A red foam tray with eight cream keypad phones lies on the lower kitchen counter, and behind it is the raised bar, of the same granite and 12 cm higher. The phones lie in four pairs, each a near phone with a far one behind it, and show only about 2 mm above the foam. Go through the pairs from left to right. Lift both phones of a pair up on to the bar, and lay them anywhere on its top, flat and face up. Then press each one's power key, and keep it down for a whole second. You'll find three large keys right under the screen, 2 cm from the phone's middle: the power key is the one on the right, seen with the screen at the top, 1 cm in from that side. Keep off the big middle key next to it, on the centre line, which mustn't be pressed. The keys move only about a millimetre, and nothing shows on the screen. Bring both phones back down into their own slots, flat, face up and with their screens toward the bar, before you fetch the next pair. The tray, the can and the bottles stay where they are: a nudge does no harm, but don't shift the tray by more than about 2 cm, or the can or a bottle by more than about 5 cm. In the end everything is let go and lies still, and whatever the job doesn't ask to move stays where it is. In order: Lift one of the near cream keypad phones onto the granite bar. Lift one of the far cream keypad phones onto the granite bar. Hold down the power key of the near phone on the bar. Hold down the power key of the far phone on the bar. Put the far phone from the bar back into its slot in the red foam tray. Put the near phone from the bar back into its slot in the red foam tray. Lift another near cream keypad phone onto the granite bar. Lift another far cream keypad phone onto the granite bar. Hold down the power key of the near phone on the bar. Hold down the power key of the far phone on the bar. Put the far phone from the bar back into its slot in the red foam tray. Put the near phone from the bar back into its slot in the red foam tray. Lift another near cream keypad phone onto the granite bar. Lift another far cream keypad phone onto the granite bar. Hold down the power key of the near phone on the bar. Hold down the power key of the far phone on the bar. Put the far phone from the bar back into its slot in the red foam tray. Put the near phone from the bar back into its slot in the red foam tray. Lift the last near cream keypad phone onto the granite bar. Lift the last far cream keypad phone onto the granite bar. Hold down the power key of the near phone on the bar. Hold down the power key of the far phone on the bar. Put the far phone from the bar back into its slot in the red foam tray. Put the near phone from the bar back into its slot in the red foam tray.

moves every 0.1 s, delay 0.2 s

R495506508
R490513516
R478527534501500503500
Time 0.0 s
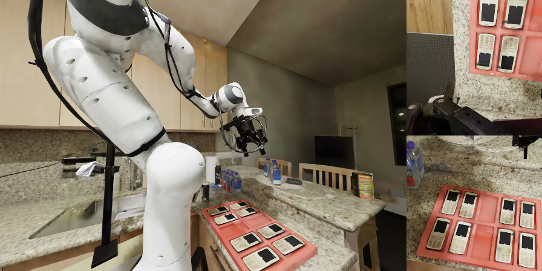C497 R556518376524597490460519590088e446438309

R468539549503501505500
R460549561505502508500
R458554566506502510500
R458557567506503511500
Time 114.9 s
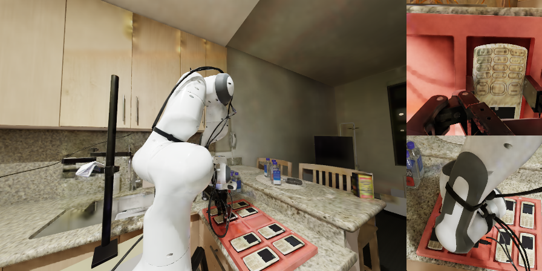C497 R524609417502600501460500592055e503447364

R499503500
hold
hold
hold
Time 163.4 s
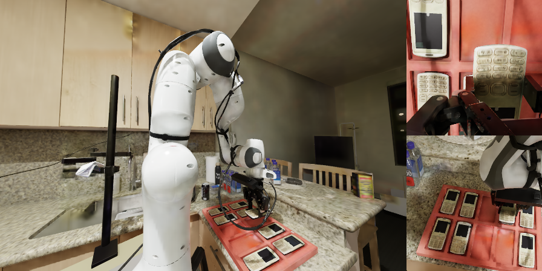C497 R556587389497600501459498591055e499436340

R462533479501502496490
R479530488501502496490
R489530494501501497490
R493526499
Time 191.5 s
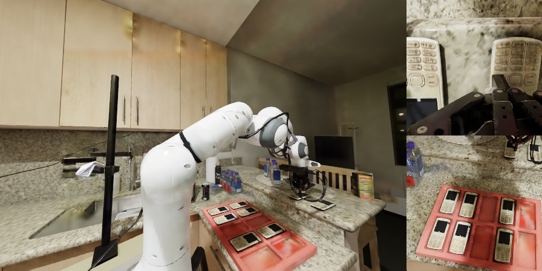C497 R643582423501600501462499592000e546488356

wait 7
R500501498499499501500
R501503498499498502500
R501504498
R502506500
R502509501
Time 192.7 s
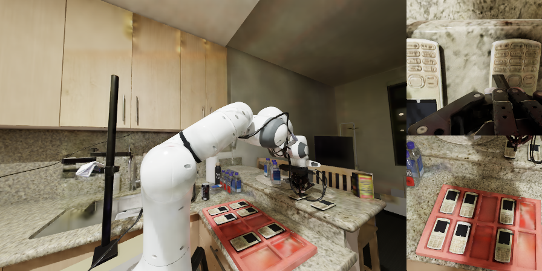C497 R642581422500600501461499592000e546488356

R502510501
R501511501
R502511502
R502515502
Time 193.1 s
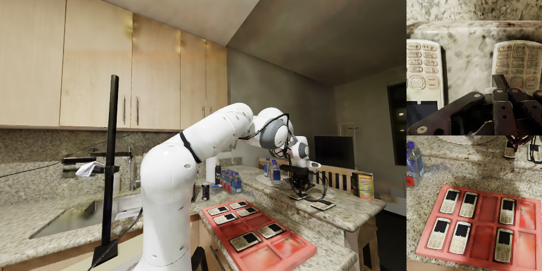C497 R642582422499600500460499592000e546489356

R502521502
R502528502
R502535502
R502535502
R502535502
R501535502
R501535502
R501535502
R501535502
R501535502
R501535502
R501535502
R501535502
R501535502
R501535502
R501514502
R502494502
R502486500
R502478499
R509477479
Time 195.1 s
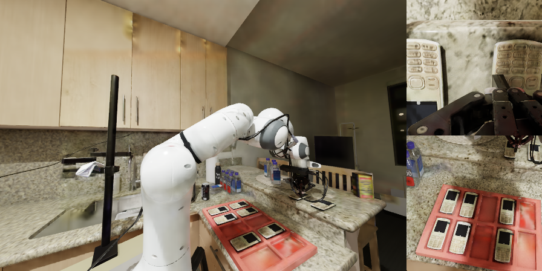C497 R643582422499600501460499592000e546489356

R515479460
R521488443
R523497433
R517506440
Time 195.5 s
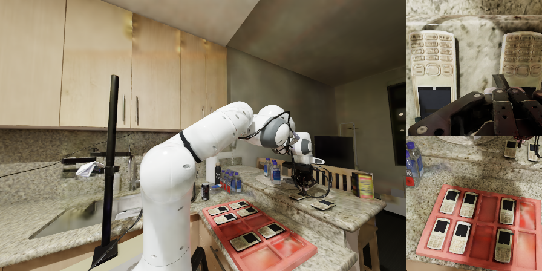C497 R646576417500600501460499592000e547488354

R511511452
R503513471
R500515486
R498515495
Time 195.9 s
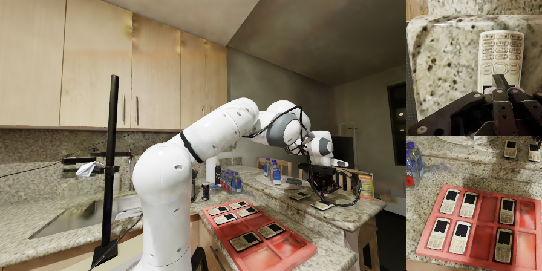C497 R654577400498600501461498592000e549487347

R499515499
R500512499
R501509498
R502507498
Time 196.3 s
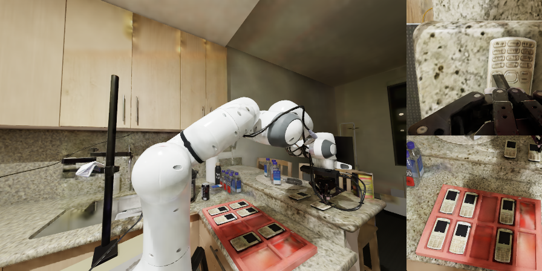C497 R653579398497600501460498592000e549487346

R503506498
R503506498
R503506498
R502505498
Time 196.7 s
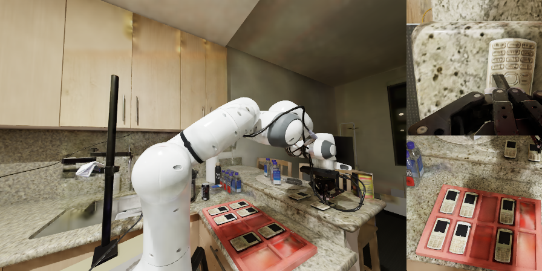C497 R653580398497600501460498592000e549487346

R501504499
hold
hold
hold
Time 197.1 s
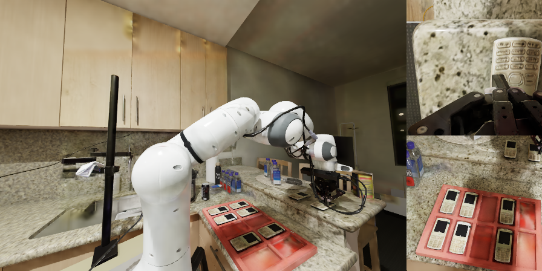C497 R653582397498600501460499592000e549487346

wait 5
R500500499500499499500
R500502500
R500504499
R499505499
R499505499
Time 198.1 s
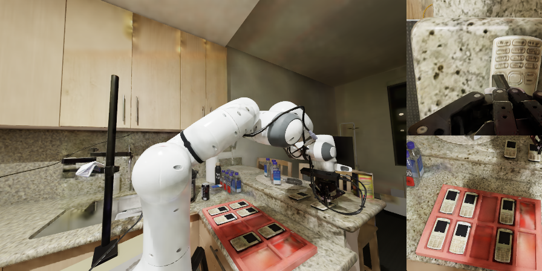C497 R654582398499600501460499592000e549487346

R499506499
R499507499
R499509499
R499515499
R499520499
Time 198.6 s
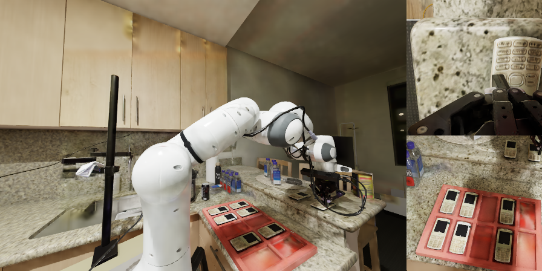C497 R654583398499600501460499591000e549487346

R499527499
R499535499
R499535499
R499534499
R499534499
R499534499
R499534499
R499534499
R499534499
R499534499
R499534499
R499534499
R499534499
R499534499
R499514499
R499494499
R499487499
R499481499
R499481499500500500540
R497484499500500501540
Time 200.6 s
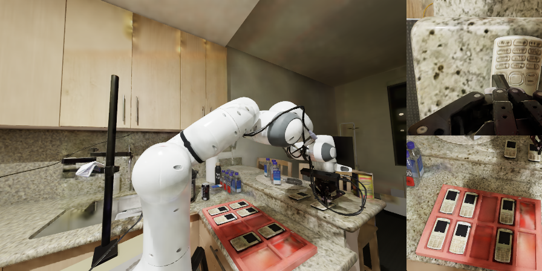C497 R654582398500600501459499591000e549487346

R491490503500500502540
R486494507499500502540
R482499511499500503540
R480502513499500503540
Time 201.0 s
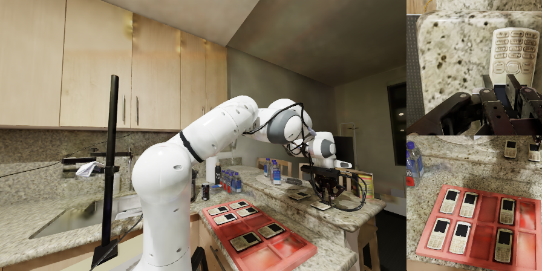C497 R655578398502600501459500591026e549485346

R483507509500501502540
R487511505500502502536
R491513501500503501527
R494514499500503501517
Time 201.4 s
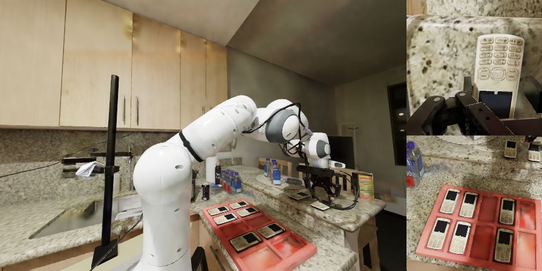C497 R652579402501600501457500590064e548484347

R497513499500503501508
R498512499
R500509500
R500507501
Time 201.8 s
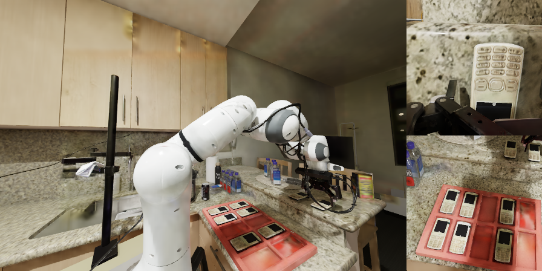C497 R650583402500600500458500591086e548484347

R500505501
R500504502
R500504502
R500504501
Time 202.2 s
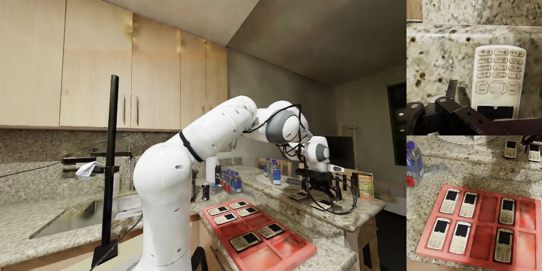C497 R650584402499600500458500591086e548485347

R500504501
R500503501
hold
hold
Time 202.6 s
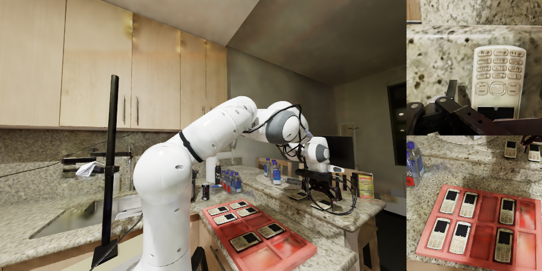C497 R650584402499600500460499591086e548485347

hold
hold
hold
hold
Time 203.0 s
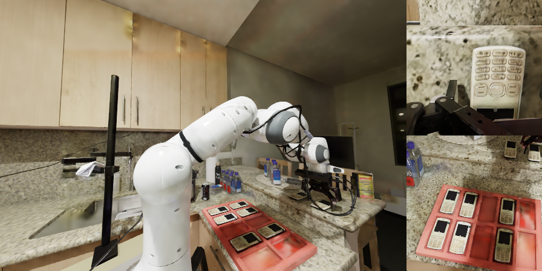C497 R650585402499600501460499592086e548485347

hold
hold
hold
hold
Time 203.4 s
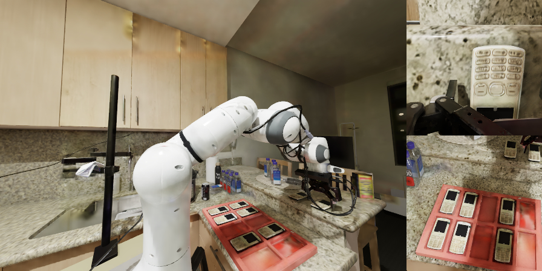C497 R650585402499600501460499592086e548485347

hold
R500500500500499500460
R500500500500500500460
R500501500500500500460
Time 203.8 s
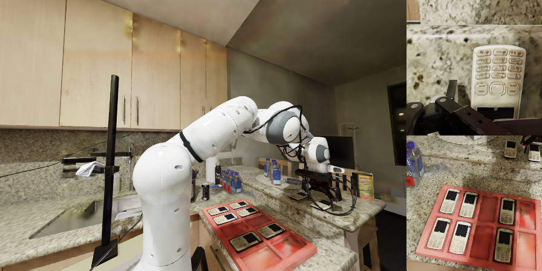C497 R650584402500600501460499592086e548485347

R500501500500500500467
R500501500500500500477
R500501500500500500485
R500501500500500500486
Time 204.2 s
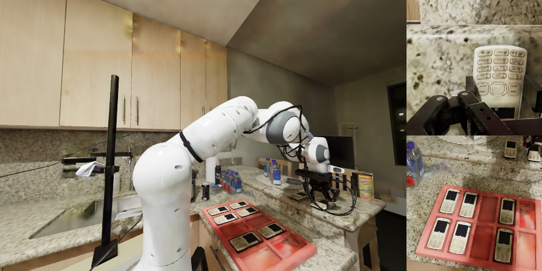C497 R650585402500600501460499592055e548485347

R500500500500500500486
R500489500
R500478500
R483468493
R466460486
R443464476
R425470468500500500490
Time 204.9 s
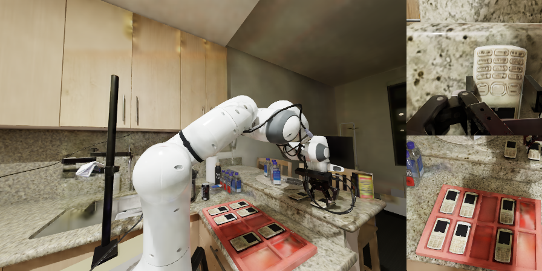C497 R650582402500600501460499591055e547482346

R408480460
R395488454499501500490
R382502449
R371515446498502503490
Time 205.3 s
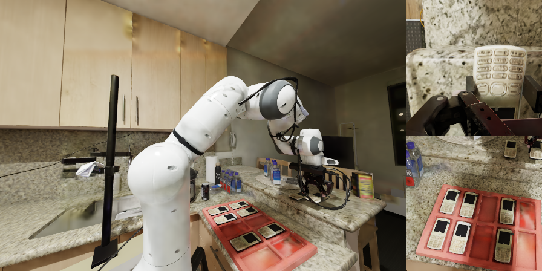C497 R638573398504600503458498591055e539465340

R369532445498502504490
R374540446498502503490
R396547452499502501490
R420547461
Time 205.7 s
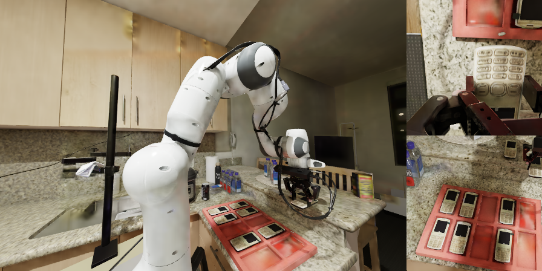C497 R615575389504600503458499591055e525449335

R449543472500503498490
R471541479500503498490
R489533488500502498490
R498530495
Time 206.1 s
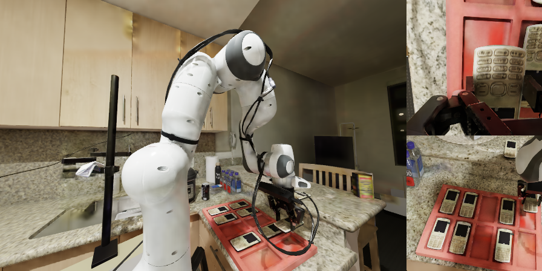C497 R587592379501600503458498591055e518444333

R503524499
R505520500
R507515500
R509511500
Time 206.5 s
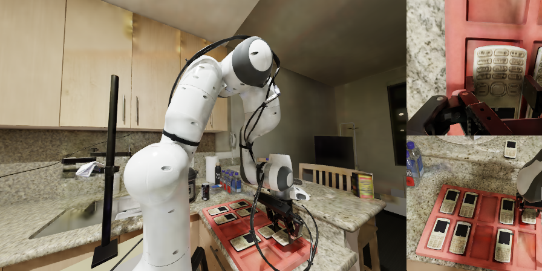C497 R582603376501600503458498591055e524448334

R511508500e505506511
R511506500e504505510
R510503500
R509500501
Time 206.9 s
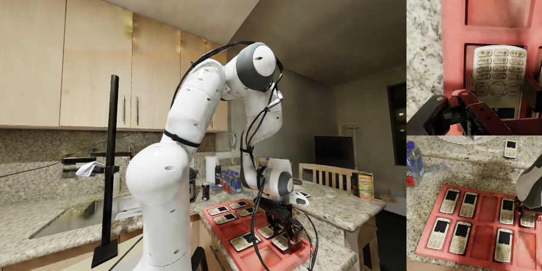C497 R581607375501600503458498591055e526450335

R510499500
R510498500
R510498500
R507499501
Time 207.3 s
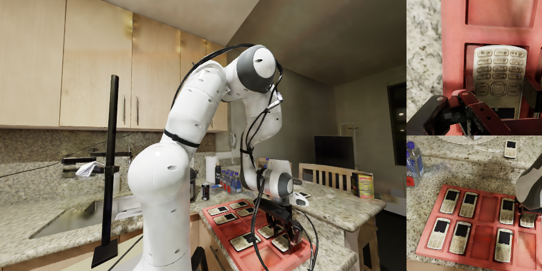C497 R582608375502600503458498591055e527451337

R504500501
hold
hold
hold
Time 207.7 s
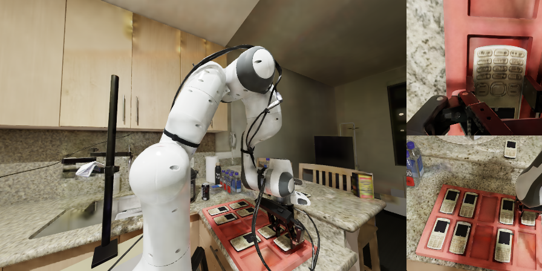C497 R584607376503600503460499591055e527451337

hold
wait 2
R499501499
R499503499
R499505499
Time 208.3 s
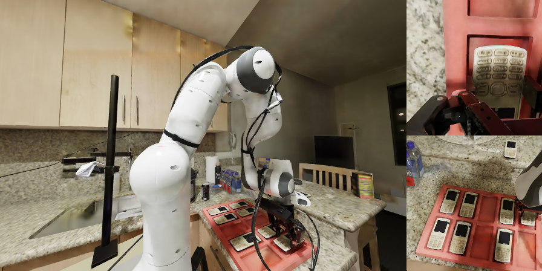C497 R584607376503600503460499592055e527451338

R499506500
R499506500
R499506501
R500505501
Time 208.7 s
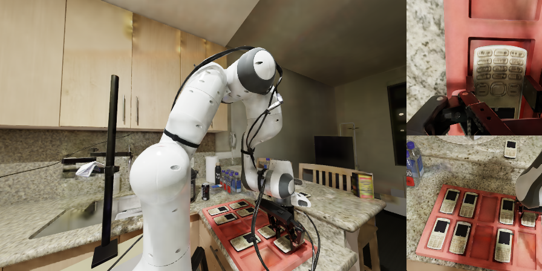C497 R583609375502600503460499592055e527451338

R500504501
R500503501
R500502500
hold
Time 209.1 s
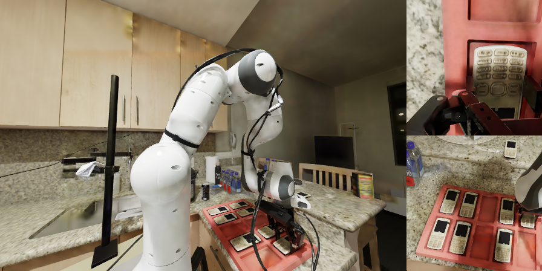C497 R583610375502600503460498592055e528452338

hold
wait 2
R500499500500500499531
R500498499499500499531
R499488499499500499531
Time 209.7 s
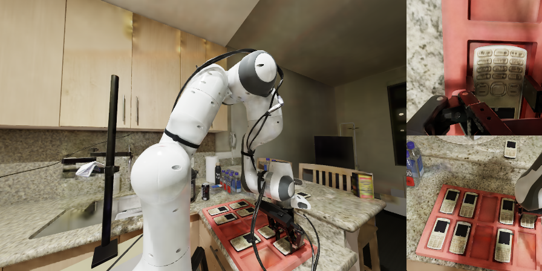C497 R583610375502600503460498592055e528452338

R499478499499500500522
R503456503499500500513
R506436506
R519428516
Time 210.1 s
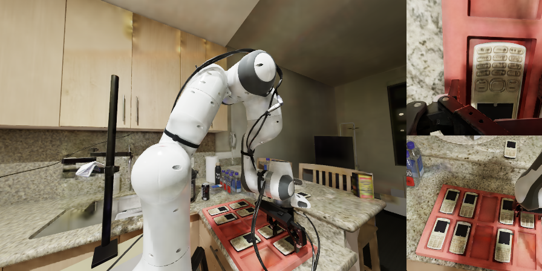C497 R584610376503600503459499591083e528452339

R530426525
R540437536498500503500
R546449544499501504500
R552462550499501504500
